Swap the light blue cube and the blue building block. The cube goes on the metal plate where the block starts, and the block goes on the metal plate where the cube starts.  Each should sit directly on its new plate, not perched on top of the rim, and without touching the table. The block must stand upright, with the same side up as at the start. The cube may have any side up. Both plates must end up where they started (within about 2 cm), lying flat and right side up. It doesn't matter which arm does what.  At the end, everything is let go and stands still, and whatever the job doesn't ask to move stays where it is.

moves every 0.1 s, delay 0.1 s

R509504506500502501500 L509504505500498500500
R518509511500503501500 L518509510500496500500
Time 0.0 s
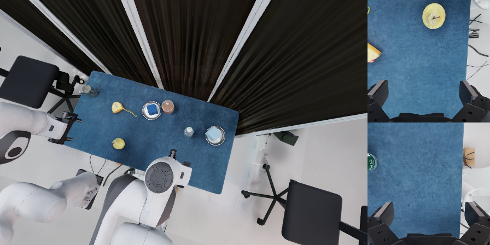C580 R485674229498600498469497405085e448589119 L368674271498600500467499406085e331590159

R530514518500506502500 L529514517500494500500
R538519523500507502500 L538519521500492500500
R543522526499507503500 L543522524499491499500
R545523528499507503500 L545523525498491499500
R545523529498506503500 L546523525498490499500
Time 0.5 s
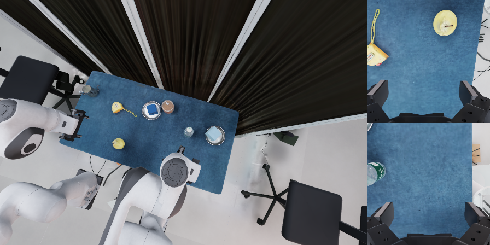C580 R492678234497600500463499407085e450587125 L375677275498600502472501404085e334587165

R545523529498506502500 L546522526498490499500
R544523529498506502500 L546522525499490499500
R544523529499506503500 L546522525499490499500
R544523529499506503500 L546522525499490498500
R544523530500506503500 L546523525498490498500
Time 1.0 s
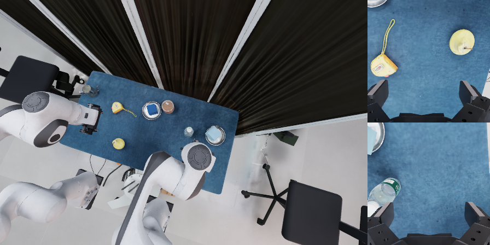C580 R509685243494600500453497412085e458582144 L390685284497600501484501401085e342582182

R543523530500506504500 L546523525498490498500
R542524531500506504500 L546523525498490498500
R543524531500506504500 L546523525499490499500
R543524531500506504500 L546523525499490499500
R544524531501506503500 L545524526500491500500
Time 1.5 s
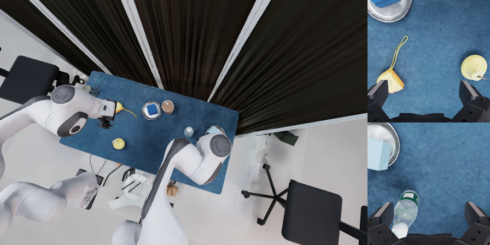C580 R523692252491600501445496416085e467582160 L405692292499600500495500400085e348582197

R544525531501506503500 L543524527500491500500
R544525530501506503500 L543524528500491500500
R543526530500506503500 L543524528500491500500
R543528530500506503500 L543524528500491501500
R542530530501506503500 L544525528500491501500
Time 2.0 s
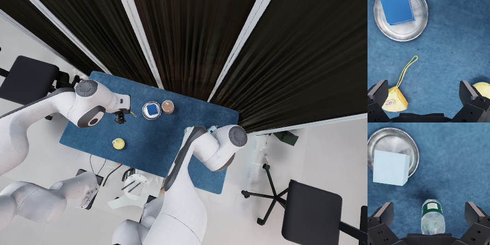C580 R537698261489599502438495422085e476586174 L419698300500600500506500400085e355585213

R540534529501506504500 L544526528500491501500
R539537527501506503500 L544527527501491500500
R533542523501506503500 L543528527501490500500
R527546519501506503500 L542530526501490500500
R518536514501504502500 L530523521501493500500
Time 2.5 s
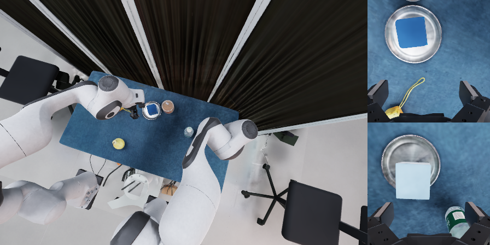C580 R549709269485599504431493428085e484594187 L433706307500600499516499401085e362591226

R512524510 L526525520501494501500
R508512508 L522524518501494501500
R505504507 L520523517501494501500
R504502506 L517519513501495500500
R503503503 L513519511501496500500
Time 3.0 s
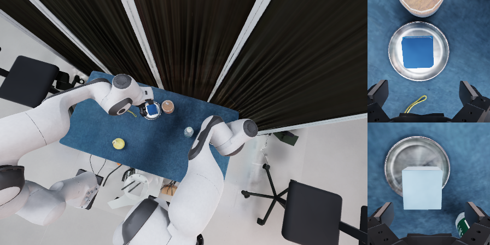C580 R552716271484599505429492430085e488598192 L441713312500600499523499403085e367598234

R502504501 L510518510502496501500
R501504500 L508517509502496501500
R501503500 L507516508502497501500
L507516507502497501500
L507515506502497501500
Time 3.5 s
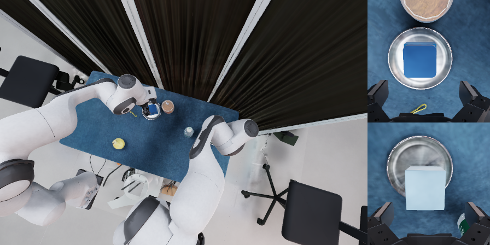C580 R553717272484599505429492430085e489599193 L443718314500600498527498404085e370601238

L507515506502497500500
L506514506
L505511506
L504508505
L504506505
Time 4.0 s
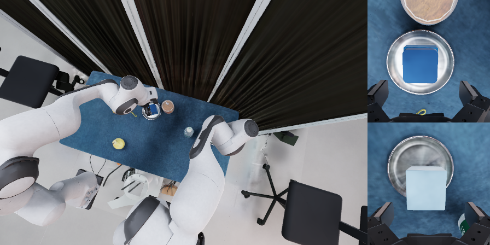C580 R553717272484599505429493430085e489599193 L444721314500600498528498404085e371603239

L504505504
L503505504
L503505503
L502504502
L501502502
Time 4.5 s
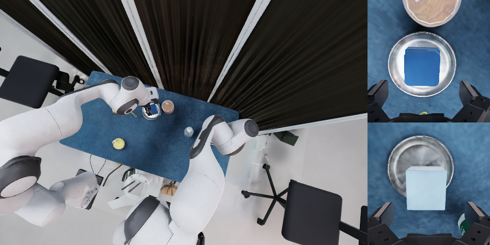C580 R553717272484599505429493430085e489599193 L445722315500600500529500404085e372603240

hold
hold
hold
hold
hold
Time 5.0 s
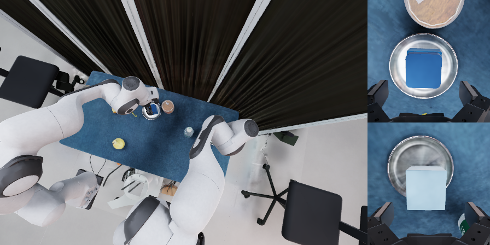C580 R553717272484599505429493430085e489599193 L445722316500600500529500404085e372604240

hold
R501506500 L499507500
R502513501500501500500 L500513502500501500500
R502520502 L500520503
R503526503501502499500 L500525504500502500500
R501534503 L501531503
R499538503 L501534503
R497539502 L502534502
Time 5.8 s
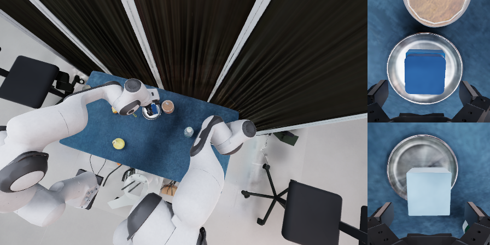C580 R553723273485599506428493431085e490601195 L445730316500600500529500404085e374607243

R497536502 L503532502
R498531501 L503527502
R499521501 L503517503
R499517500 L502513503
R500514500 L501510503
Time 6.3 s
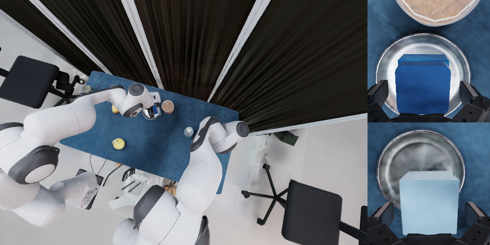C580 R551734273485599506428493431085e492605199 L445740316500600500528500404085e376612246

R499513500 L501510502
R499514499 L501510501
R499515499 L501511501
R499515499 L501511501
R499515499 L501511501
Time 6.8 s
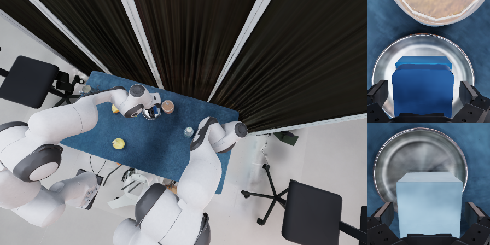C580 R551737274485599506428493431085e493606200 L445743316500600500527500404085e377613247

R499511499 L501508501
R500509499 L501505502
R500506499 L501502502
R500505499 L501501502
R500505499 L501500502
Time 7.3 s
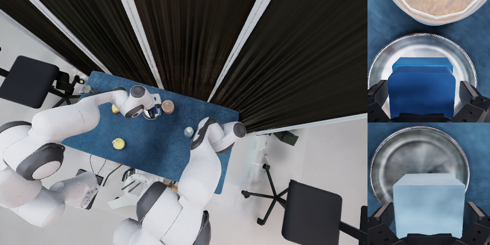C580 R551739274485599506428493431085e493607201 L445746316500600500527500404085e377615248

R500505498
R500504498
R500503499
hold
hold
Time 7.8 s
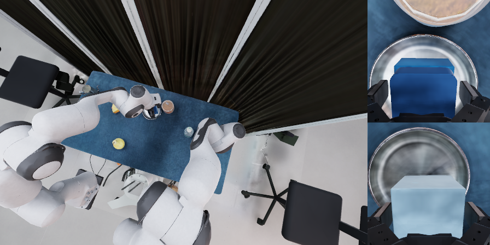C580 R551740273485599506428494431085e493608201 L445745317500600500528500404085e377615248

hold
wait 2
R500500500500500500460 L500500500500500500460
R500500500500500500460 L500500500500500500460
R500500500500500500460 L500500500499500500460
R500500500500500500460 L500500500499500500460
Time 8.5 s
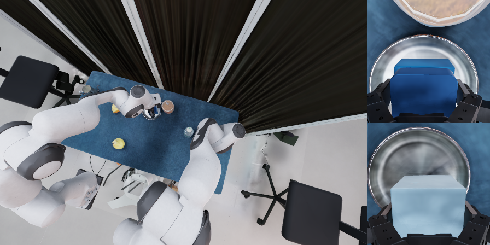C580 R551740273485599507428494431069e493608201 L445746317500600500528500404066e378615248

R500500500500500500460 L500500499499500500460
R500500500499500500460 L500500499499500500460
R500500500499500500460 L499500499499500500460
R500500500499500500460 L499500499499500500460
hold
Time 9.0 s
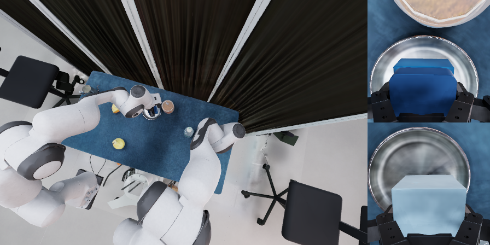C580 R551740273485599507428494431062e493607201 L445746317500600500528500404059e377615248

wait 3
R500489500 L499488499
R500477500 L499476499
R498458503499498499490 L499465489499503500490
R497440505499497498490 L499456477499507500490
R492436512498496497490 L497459462499510500490
R488439517498496497490 L494466451499512500490
R489458512497498497490 L490477457499509500490
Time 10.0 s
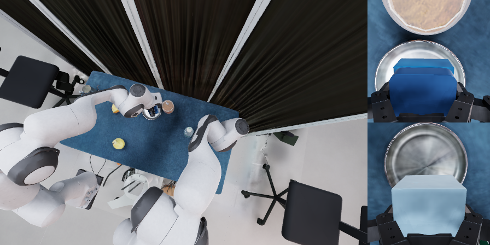C580 R550727277486599507431495428062e490603198 L448737314500600501523501403059e376611245

R487471516497498497490 L487484454499510501490
R487480519497498497490 L487488453500511500490
R485483525496498497490 L488490448500512500490
R484484530496498496490 L490491444501513499490
R481486533497498496490 L491493444502513498490
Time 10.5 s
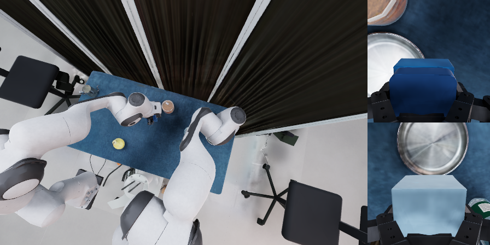C580 R544717286489599505435497424062e486601198 L447734299498600498511498401059e374604238

R480489535497498496490 L490495444503513498490
R477493533497498496490 L490500446503513498490
R475494531497497496490 L489504448503513499490
R472496528497497496490 L489514459503513499490
R470496525497498496490 L490522469503512499490
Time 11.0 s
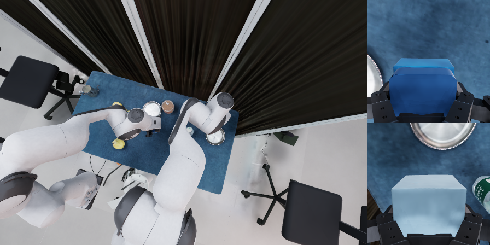C580 R534713298493600504439499421062e482602201 L447737281499600498498498400059e373599232

R480496517497499497490 L491517482503509498490
R481496513497499497490 L493516491503506498490
R483497511497499497490 L494515497502504498490
R484497510497500497490 L496514499502503499490
R488497508498500498490 L497511499502503499490
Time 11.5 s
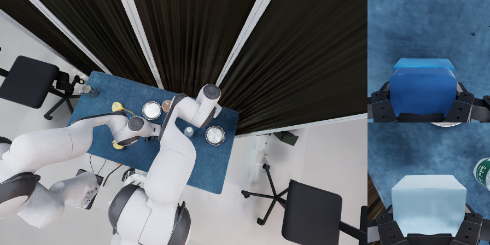C580 R524712305496600503442500419062e478603204 L445743275499600498491498400059e374600232

R489498506498500498490 L498507499503503499490
R491498505498500498490 L500503499503503498490
R492498504498501497490 L500500500503503498490
R492498504498501497490 L500499499502502498490
R492498504498501498490 L499499499502502499490
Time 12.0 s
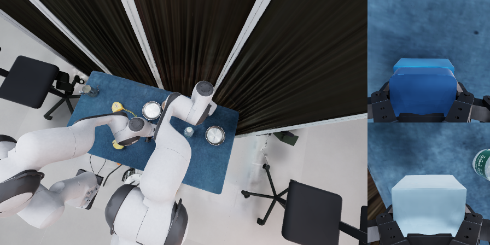C580 R519712307497600502444500417062e477603205 L445746275499600498490498400059e375601233

R492498504 L498499498
R493498504498501498490 L497499498
R495498503 L497499498
R497498502 L498498499
R499498502 L498497500
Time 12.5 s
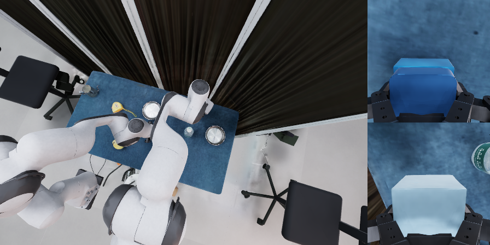C580 R515712308498600502444500417062e475603205 L445746274500600500489500401059e376601233

R501498501 L498496500
R502498501 L498496500
R502498500 L499497500
R502498500 L499498500
R502498501
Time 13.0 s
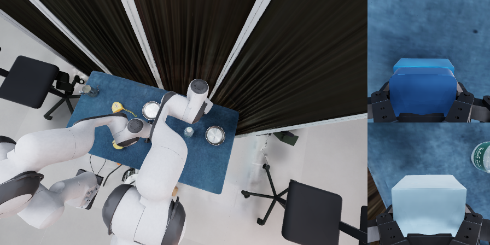C580 R515712308499600501444500417062e475603205 L445745275500600500489500401059e375600233

R501498501
hold
hold
hold
hold
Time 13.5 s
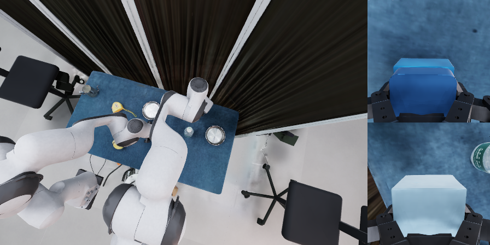C580 R515712309500600500443500418062e475603205 L444745274500600500488500401059e375600232

hold
L500501500500500500526
L500501500500500500526
L500501500500500500526
L500501500500500500518
L500501500500500500509
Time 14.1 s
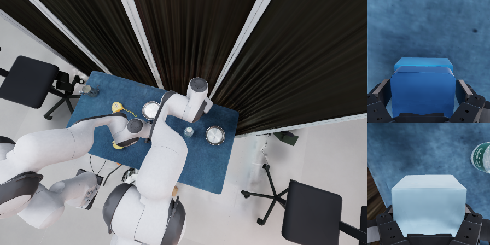C580 R515712309500600500443500418062e475603206 L444745275500600500488500401080e375600232

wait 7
R488500501500497500490 L501488500
R476500502500496500490 L501475500
R468500503500494500490 L499460500
R464501502500494500490 L497449499
R464501500500494500490 L494442498
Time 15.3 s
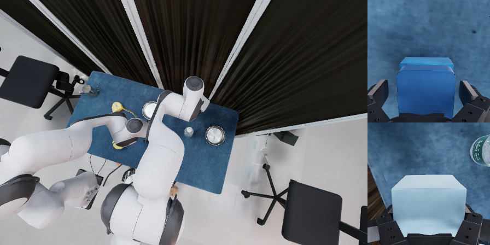C580 R510712311500600500446500416062e474603206 L445741275500600501488501401085e374598230

R476500497501496500490 L492455497
R473499496501496500490 L481461499
R469498496501495500490 L472466500
R472498496501496500490 L472474500
R465497497502495500490 L466476503
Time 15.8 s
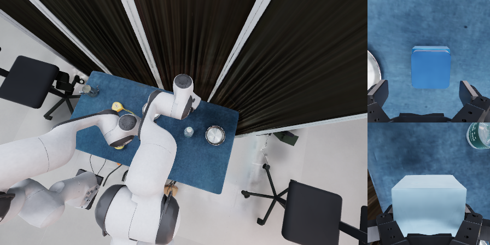C580 R499713312499600499452499412062e471603206 L442726277500600502488502401085e367591222

R461497497502494500490 L462477504
R456498497502493500490 L456480505
R452498498502493500490 L452481506
R451498499502493499490 L449484506
R452498500502493499490 L449486507
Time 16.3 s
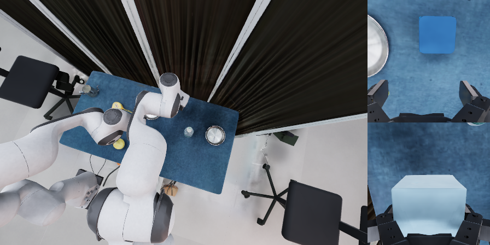C580 R483713314498600498460498408062e467603206 L429720281500600502488502401085e360587216

R453498500503493500490 L449487507
R454499500503493500490 L450488507
R455499500503493500490 L451488506
R455500500503493500490 L452488506
R455503501502492500490 L455488505
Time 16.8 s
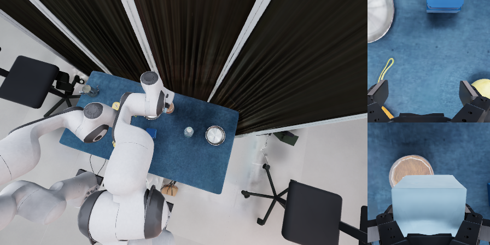C580 R464713315499600498470498405062e462603207 L411717286500600502488502401085e354584210

R455507501502492500490 L458488505
R458517502502492500490 L462489504
R462526504502493500490 L466490503
R470538505502493500490 L470491502
R478546505502493500490 L473492502
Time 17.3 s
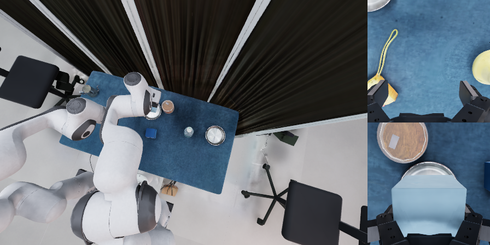C580 R448716315499600498481498402062e457604208 L396714290499600502488502401085e350583206

R487549505503494500490 L476492501
R494547505503494501490 L480493500
R498537505503495501490 L485494499
R499530504502496501490 L488494498
R500524504502497501490 L491495497
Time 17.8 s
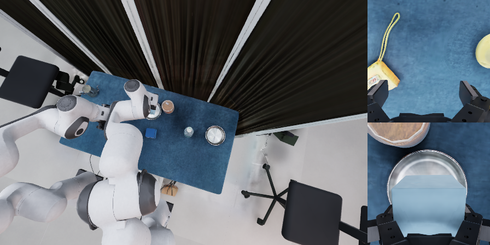C580 R443731316499600498486498401062e456610214 L389713292499600502488502401085e348583204

R500520504502497501490 L492495497
R500517505503497501490 L493495497
R500515506503498501490 L494495497
R500513506503498501490 L494495497
R500511505503498501490 L495495496
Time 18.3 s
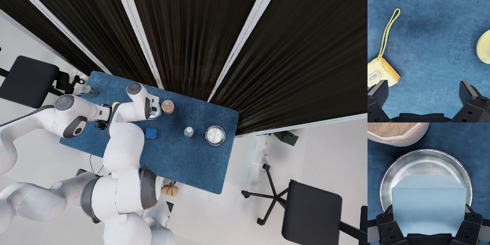C580 R443738315499600498487498401062e456613216 L386713293499600502488502401085e348583204

R500508505502498501490 L493495497
R500505505502498501490 L491494497
R500503506502498501490 L490494498
R500502506503498501490 L492495497
R500502506503498501490 L495495496
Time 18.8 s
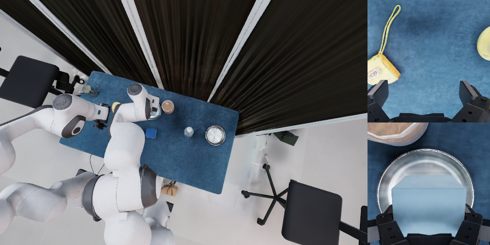C580 R443740315499600498487498401062e456614217 L384713294499600502488502401085e347582204

R500503505 L497496496
R501503502 L498496496
R501502501 L498496496
L498496496
L499497497
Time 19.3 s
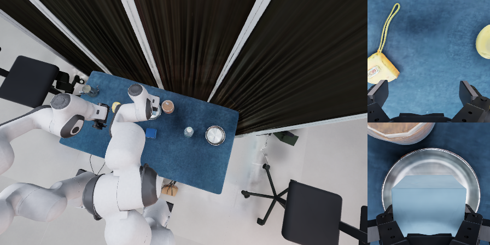C580 R443741317499600500488500401062e456615217 L384712293500600501488501401085e347582203

L500498498
R499499499
hold
hold
hold
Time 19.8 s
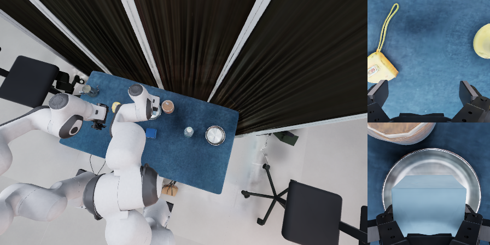C580 R443741317498600501489500401062e456615217 L383711292500600500488500401085e347582202

hold
R500499499499500500523
R500499499499500500523
R500499499499500500523
R500499499499500500517
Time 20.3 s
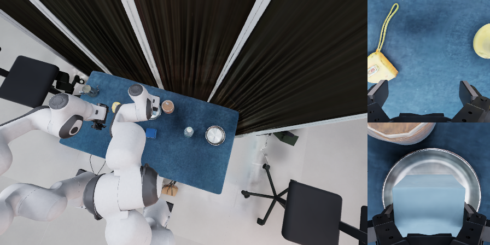C580 R443741317498600501489500401072e456615217 L383711292500600500488500401085e347582202

R500499499499500500509
hold
hold
hold
hold
hold
